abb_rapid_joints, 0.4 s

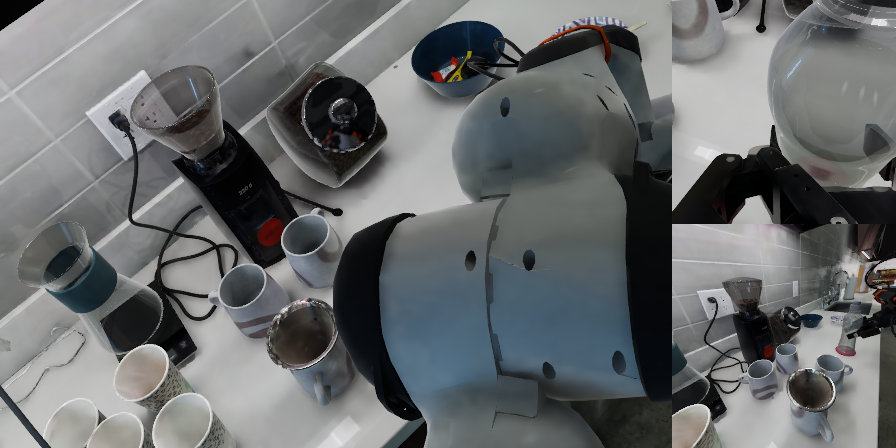R joints 28 22 -31 -119 83 116 50, 617 165 97, 23 80 -55, 96 -27 0, 61. Camera -1 -1 846, 54 39 -75, 23 -92 -31
MoveAbsJ [28.0,21.8,-31.0,-118.8,82.9,116.0,50.2], vmax, fine, tool0;
g_MoveTo 61.2;

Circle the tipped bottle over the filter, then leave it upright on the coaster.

MoveAbsJ [28.1,22.4,-31.0,-118.5,82.9,116.3,50.1], vmax, fine, tool0;
g_MoveTo 88.0;
